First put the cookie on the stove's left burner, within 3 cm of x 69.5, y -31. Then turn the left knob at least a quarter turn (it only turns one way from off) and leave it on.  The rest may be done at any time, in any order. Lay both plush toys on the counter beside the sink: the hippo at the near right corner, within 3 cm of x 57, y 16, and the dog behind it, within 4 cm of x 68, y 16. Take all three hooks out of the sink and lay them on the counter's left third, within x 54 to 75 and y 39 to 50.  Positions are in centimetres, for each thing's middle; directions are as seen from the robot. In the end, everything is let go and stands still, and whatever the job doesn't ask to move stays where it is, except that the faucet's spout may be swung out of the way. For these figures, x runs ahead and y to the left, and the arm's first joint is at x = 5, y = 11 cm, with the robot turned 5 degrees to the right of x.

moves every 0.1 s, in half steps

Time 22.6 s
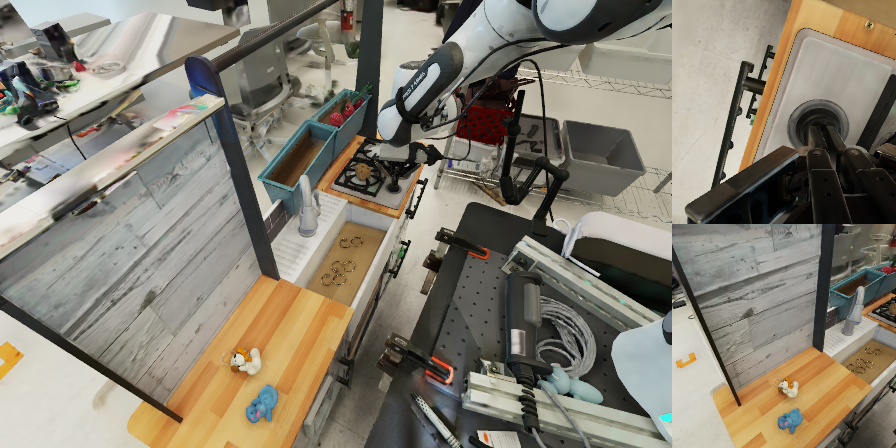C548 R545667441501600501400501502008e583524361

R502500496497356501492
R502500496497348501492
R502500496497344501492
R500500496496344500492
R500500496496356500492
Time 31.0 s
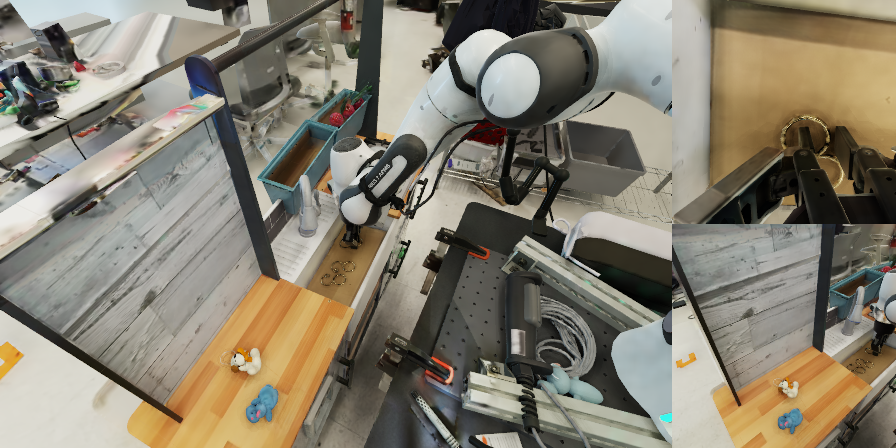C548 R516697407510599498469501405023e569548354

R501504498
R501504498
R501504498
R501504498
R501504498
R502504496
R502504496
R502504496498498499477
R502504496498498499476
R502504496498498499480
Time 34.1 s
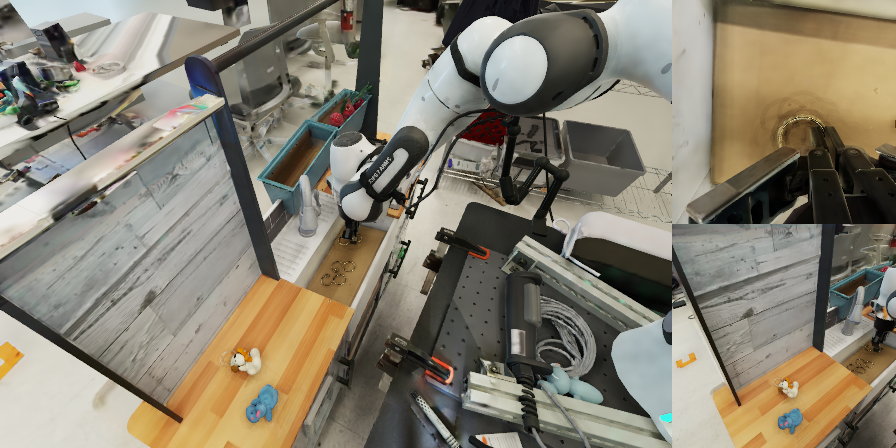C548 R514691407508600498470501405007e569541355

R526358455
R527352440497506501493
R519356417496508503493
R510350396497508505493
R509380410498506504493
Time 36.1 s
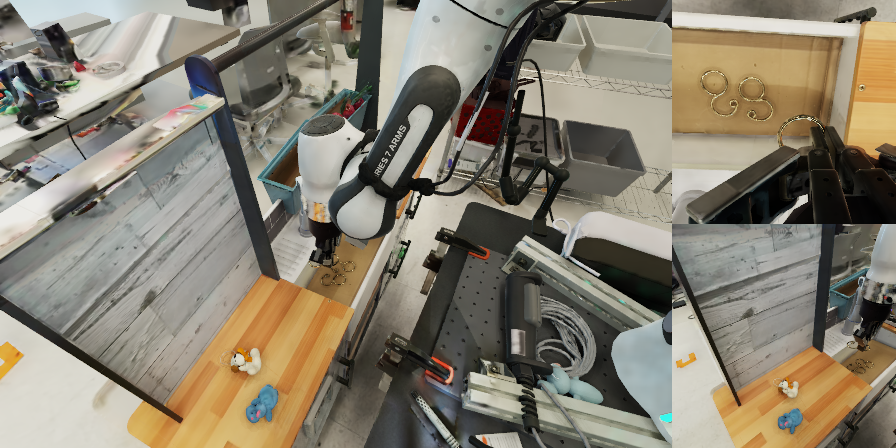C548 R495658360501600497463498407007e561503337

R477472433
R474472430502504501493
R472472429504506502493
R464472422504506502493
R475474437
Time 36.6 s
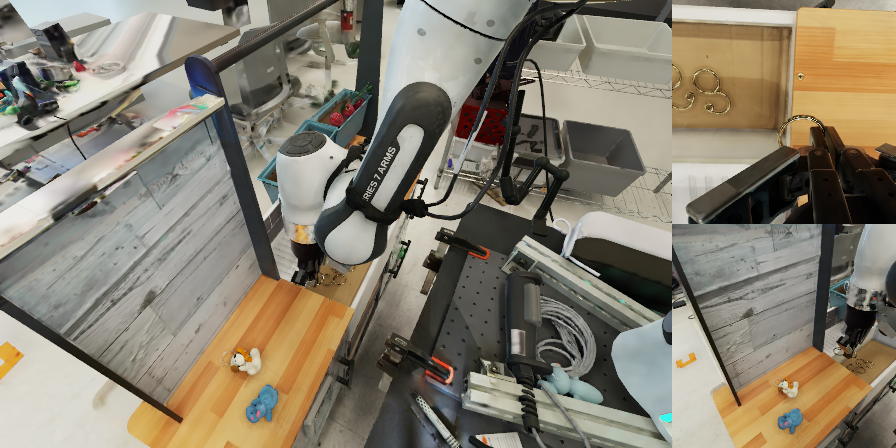C548 R488658348500600497462497407007e557503331

R473474436
R467476438504504502493
R459476433504506502493
R467478446504504502493
R462480444504504502493
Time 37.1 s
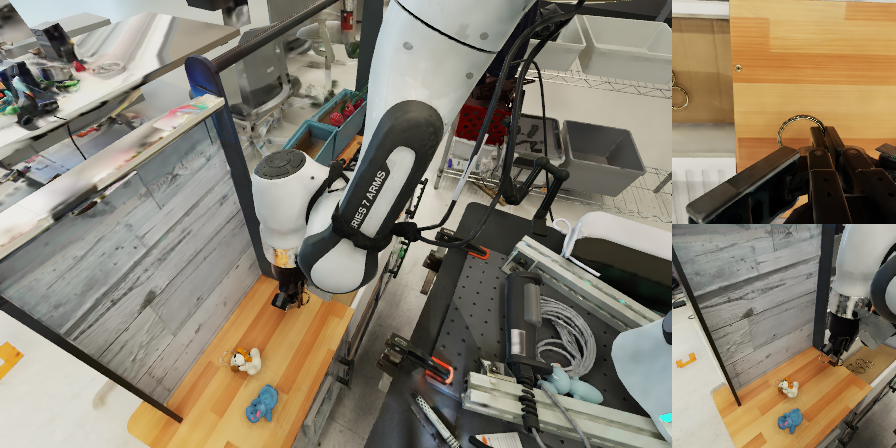C548 R479656334498600497461497408007e552503324

R458482442504504502493
R451486435504506502493
R460488447
R457492444
R456492443
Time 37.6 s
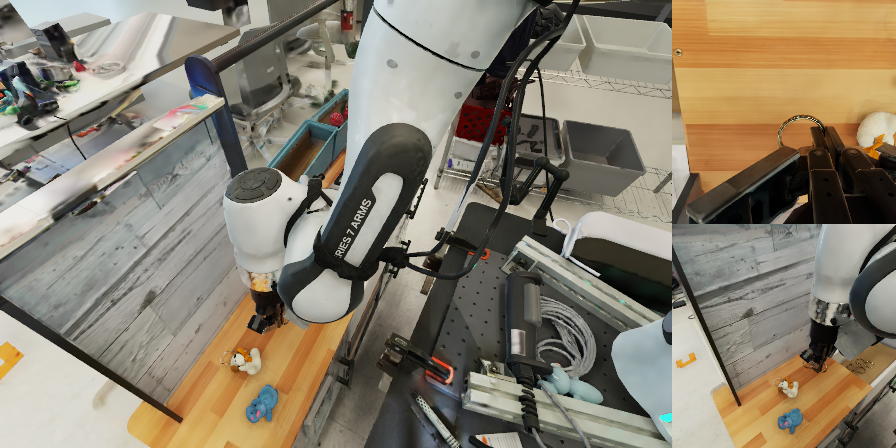C548 R471655324496600498460496408007e549504319

R450492437503506499493
R461492450504506497493
R459494449504504497493
R456494447504504497493
R449494439502504496493
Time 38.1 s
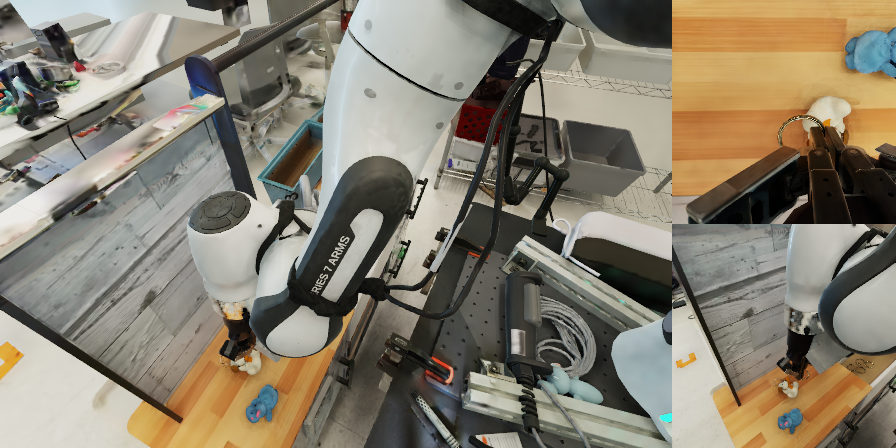C548 R462656313494600498459496409007e545507312

R460494452502504496493
R456500447502506496493
R452506445504506497493
R446510440504506497493
R457508452504504497493
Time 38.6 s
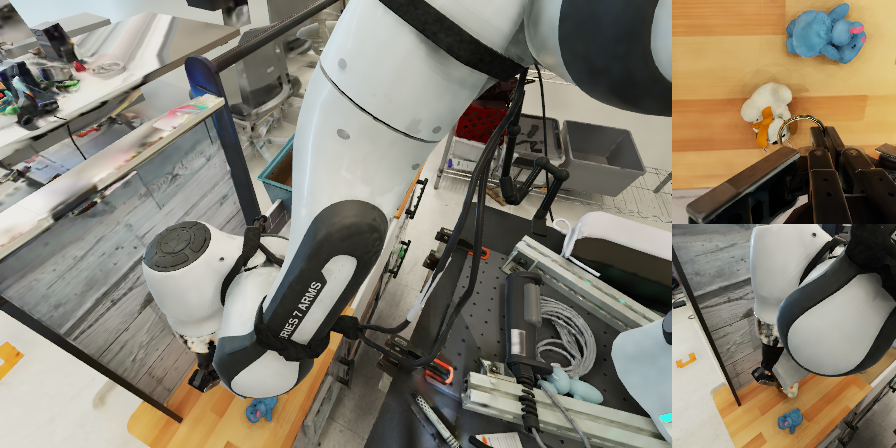C548 R451657301493600498458495409007e540513306

R457518452503506499493
R457528457503506499493
R457534457503506499493
R464544465503506499493
R472544476504506497493
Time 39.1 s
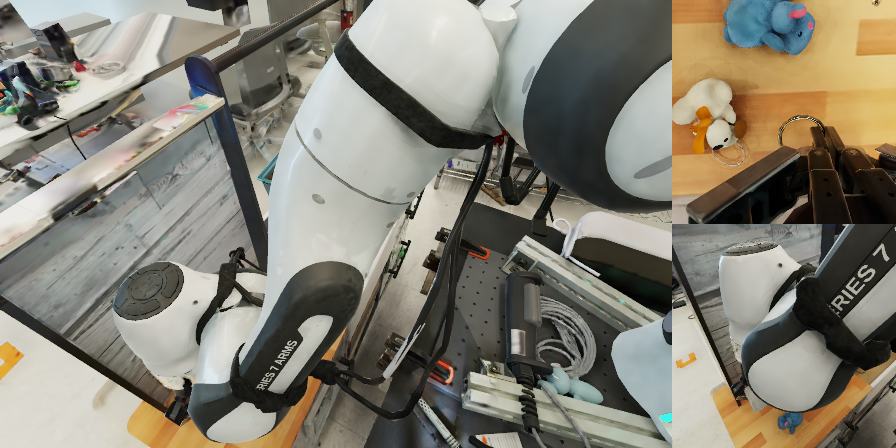C548 R444664292491600498457494410007e537522300

R481540485504506497493
R483532493504506497493
R487524495504504497493
R490510497
R494506499
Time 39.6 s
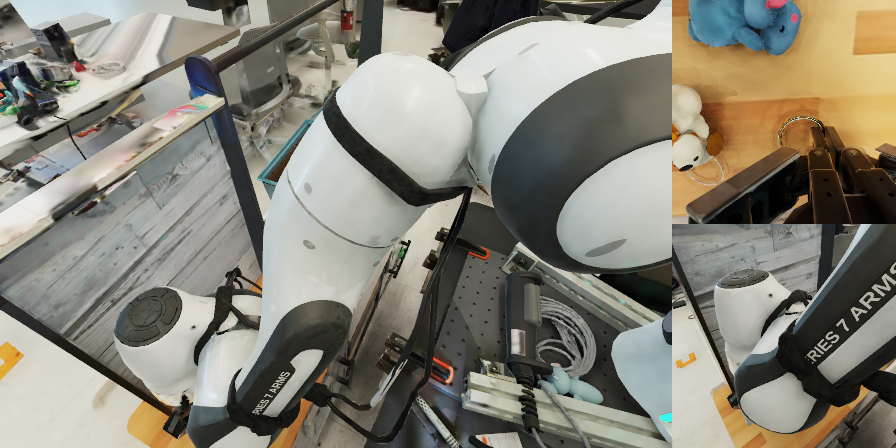C548 R441671290490600498456494410007e535530298

R497504501504504497493
R501506503504504497493
R501508503504504497493
R502510501
hold
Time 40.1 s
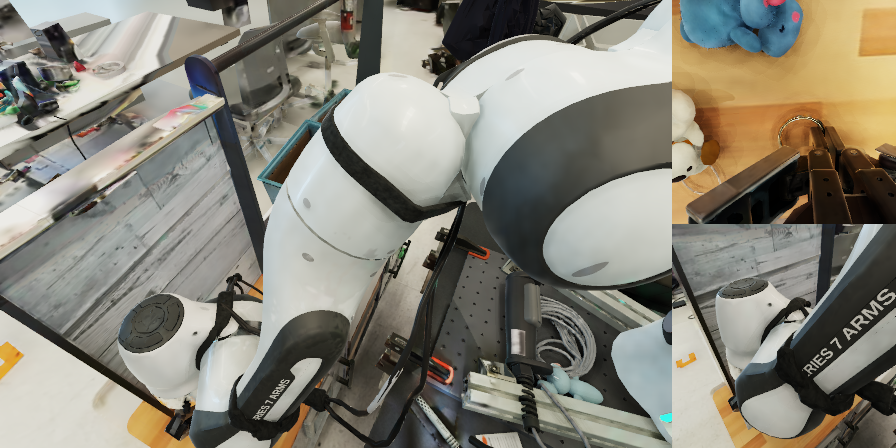C548 R441674290491600499456495411007e535533298

hold
R499494502503504499516
R502494501503504499516
R502494501501504498516
R502492501501502498507
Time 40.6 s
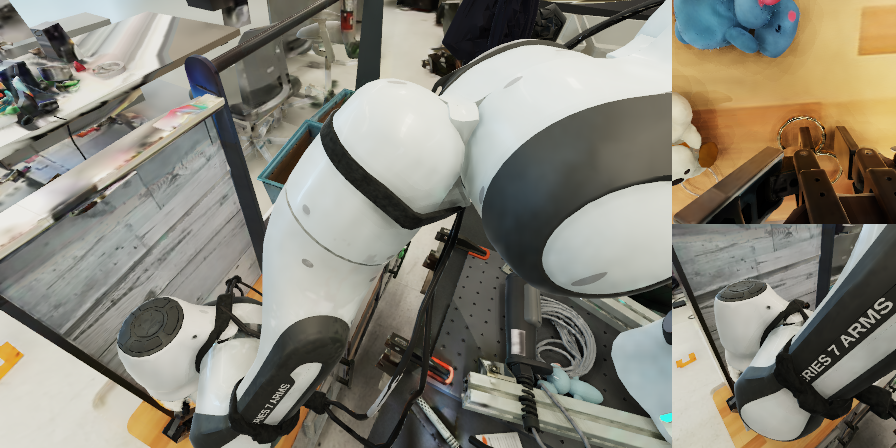C548 R441674290490600499454495411023e535534297

R502492501
R504494502
R504494502
R504494502
R504494502
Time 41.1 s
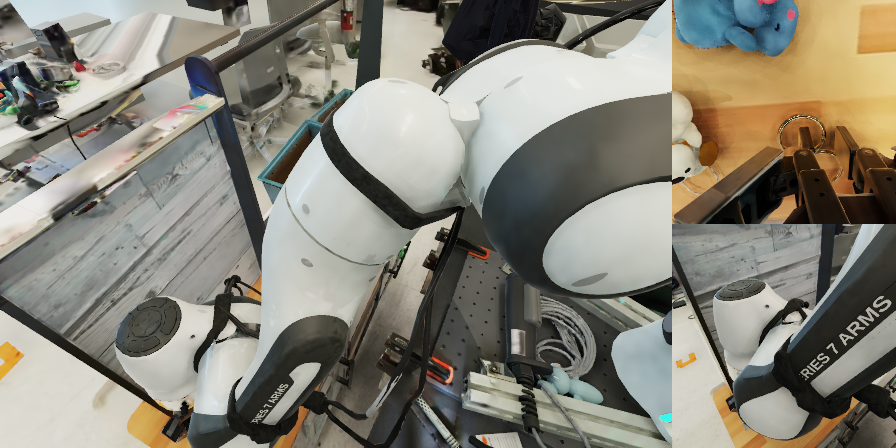C548 R441674290491600500454495411023e535534297

R504494502
R503496499
R503498499
R504498500
R504500500
R504500500
R504500500
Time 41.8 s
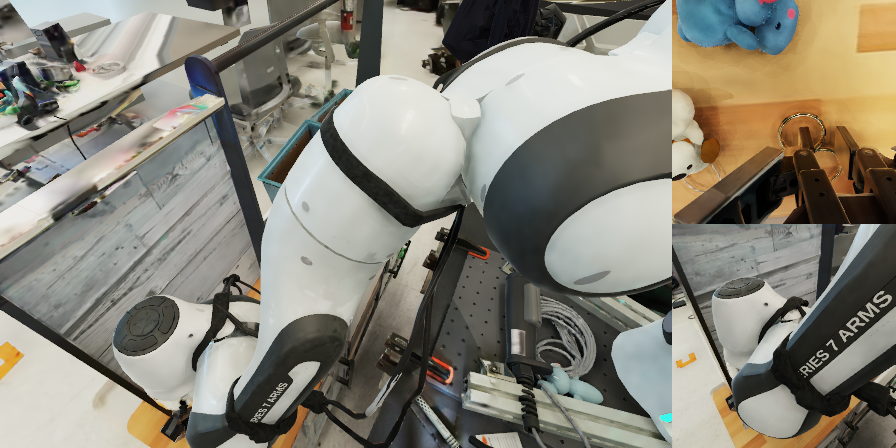C548 R441674290491600500454496411023e535533297

hold
hold
hold
hold
hold
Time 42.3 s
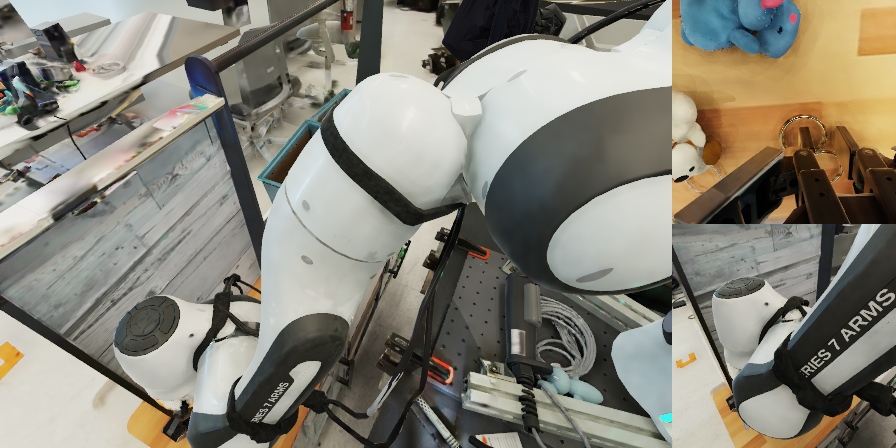C548 R441673290492600500454496411023e535532297

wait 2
R503478499501502498500
R504456500500504496500
R531444501499508493540
R560438502498510490540
R578444503499510488540
R590458505498510490540
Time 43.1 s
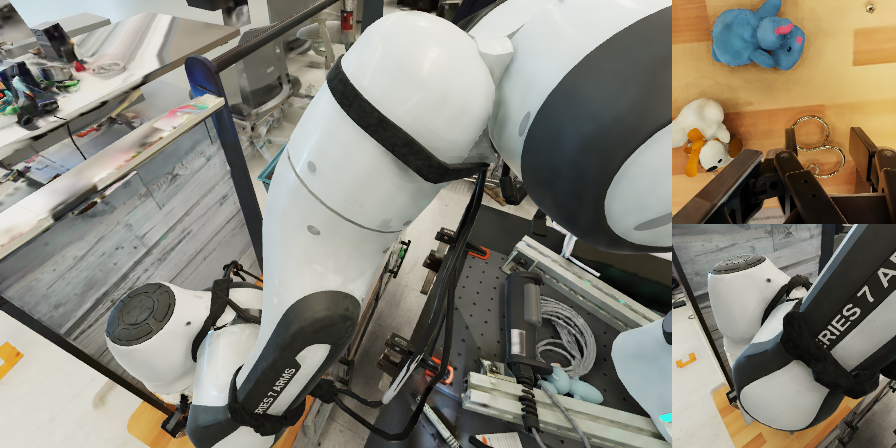C548 R447665290495600501451498413049e536523297

R590470505498508492540
R582480503497508494536
R568486500496506498527
R549488497496506500519
R539490496497504501510
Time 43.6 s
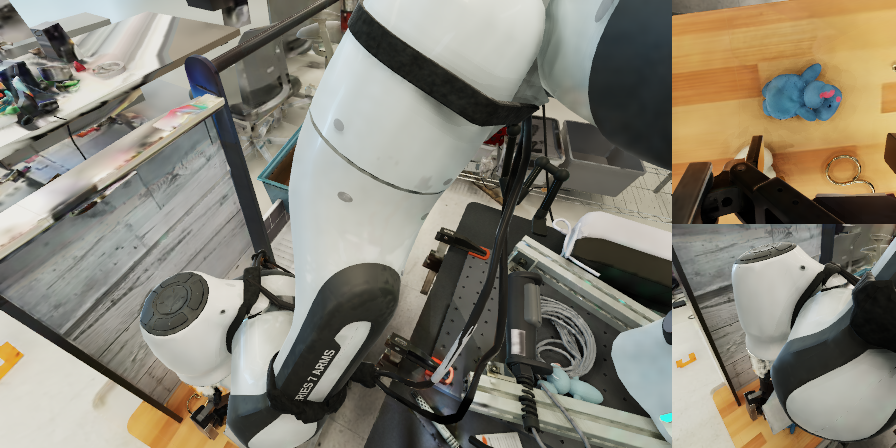C548 R460663292500600501448501414088e539513298

R528492494
R521492495
R516494495496504503500
R514496496
R512496495
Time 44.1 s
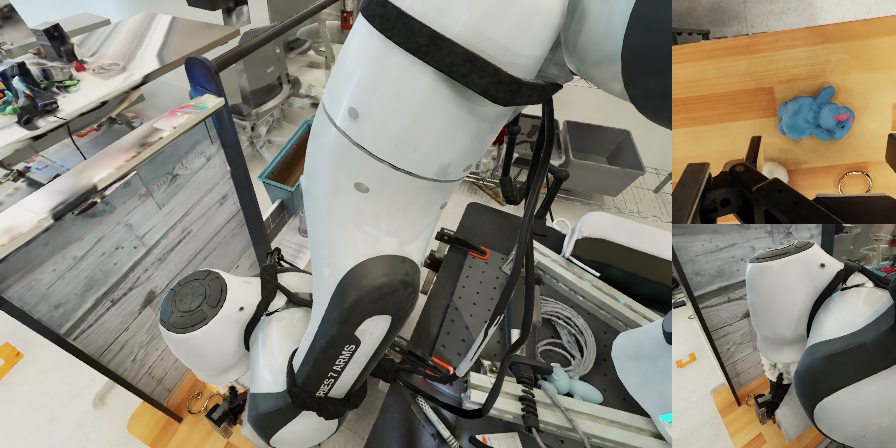C548 R466662292502600501447502415089e540509298

R509496496
R503496495
R497496494
R492496494
R488498493
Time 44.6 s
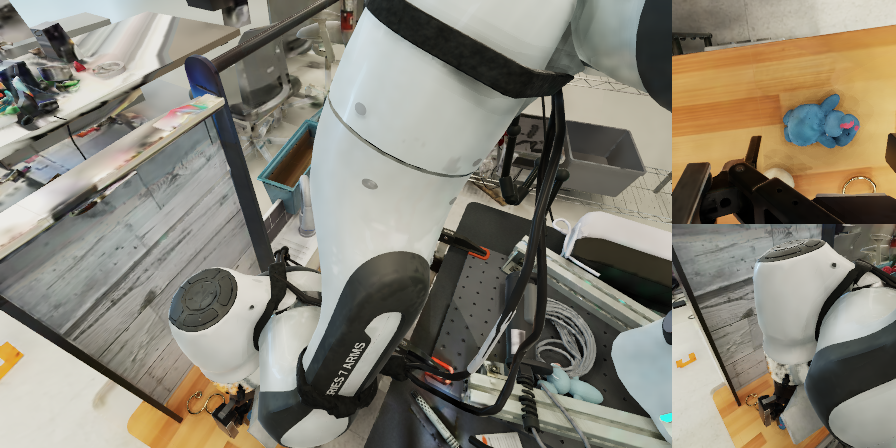C548 R468662292501600501447501415089e541508298

R489498494
R494500494
R496500495
R498502495
R497502496
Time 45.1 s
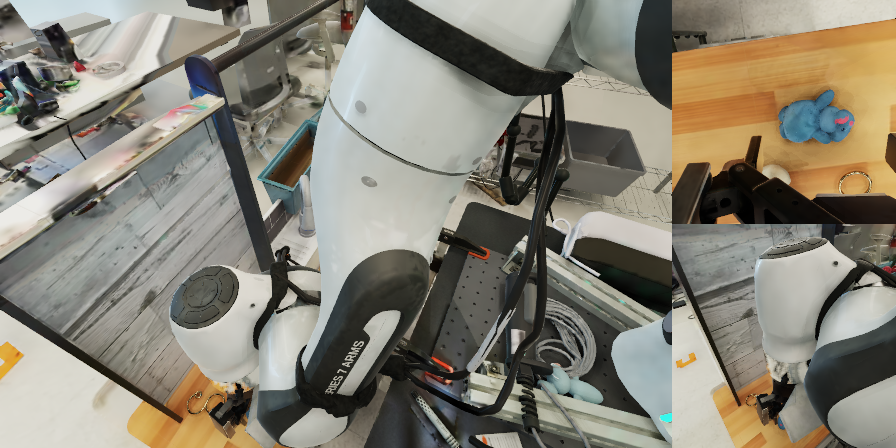C548 R467661292500600500446500416089e541508298

hold
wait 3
R499518502
R501536503
R501548503
R496554503
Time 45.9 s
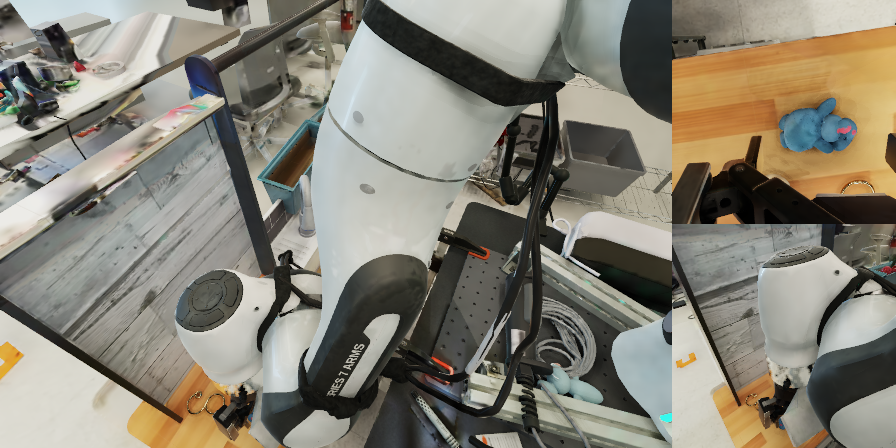C548 R468663291500600499446500416089e541509299

R491550504
R487544507
R485534508
R485530510
R486528509
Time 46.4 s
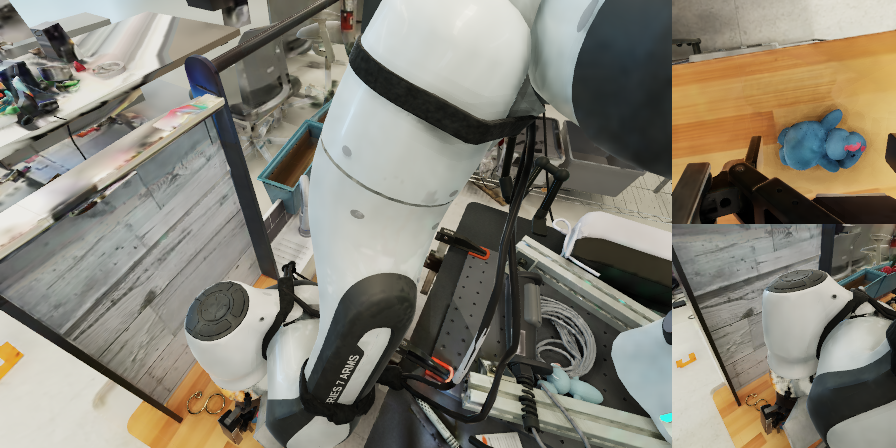C548 R469670291500600499445499416089e539514299

R486530509
R486530509
R489526508
R489520508
R489516508
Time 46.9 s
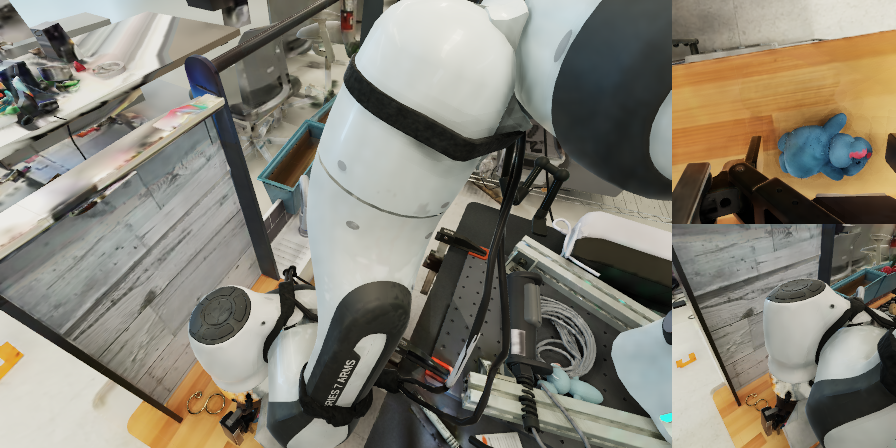C548 R468672291500600498445499416089e538517299

R489512508
R489510508
R492510507504496502460
R494508503504498500460
R496506500503498499460
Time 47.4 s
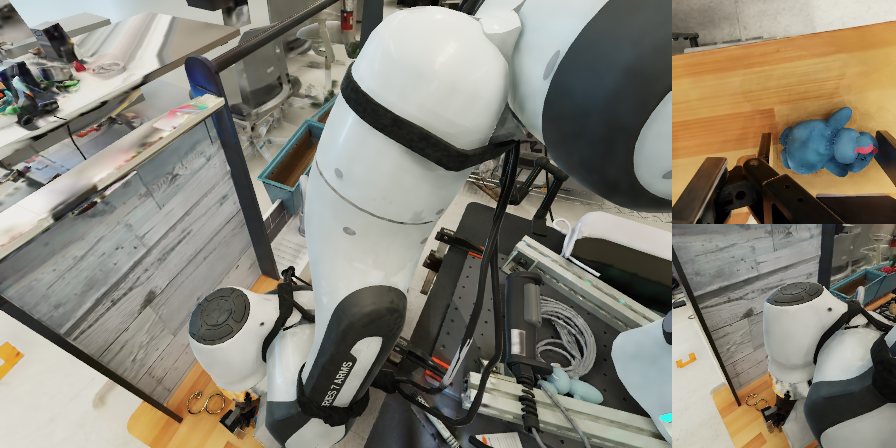C548 R467674292500600499446499416071e538518299

R498502499503498499460
R500498500500500500460
R504498502500500500460
R504498502500502500460
R504498502500502500460
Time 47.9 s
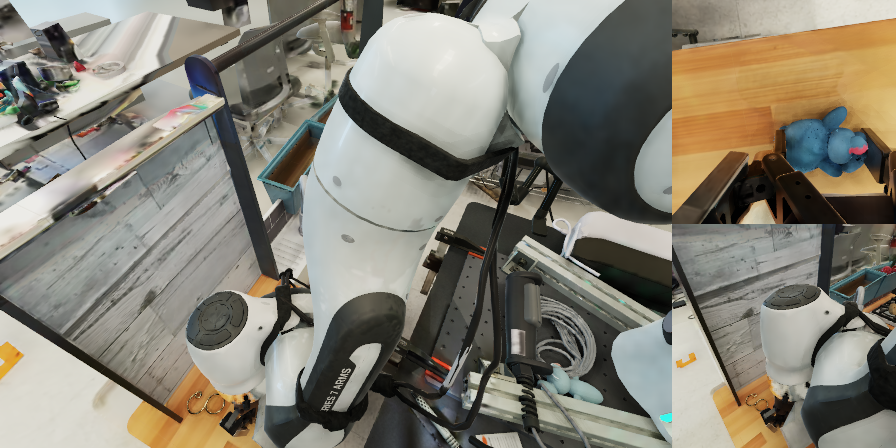C548 R467674292499600500446500416057e537519298

R504498500
R503498499
R503498499
R503498499
R503498499
R503498499
R503498499
R503498499
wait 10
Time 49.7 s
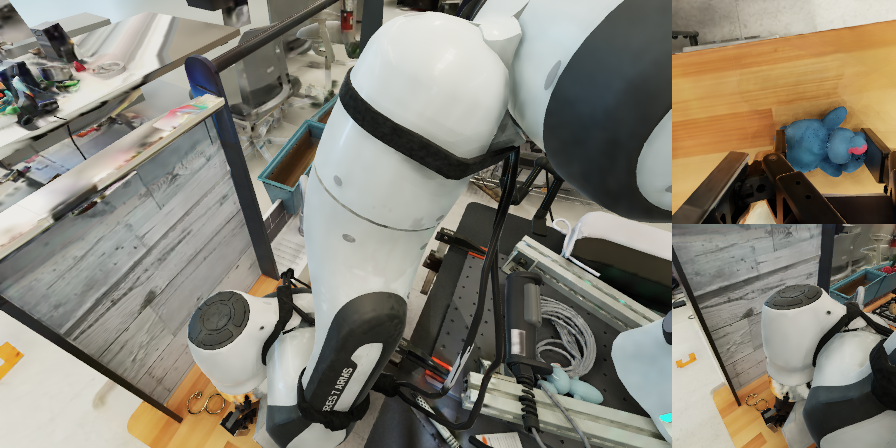C548 R467674292499600500446500416057e537518298

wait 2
R506480506
R512460511500502500490
R527452535
R541452556498504499490
R549460566
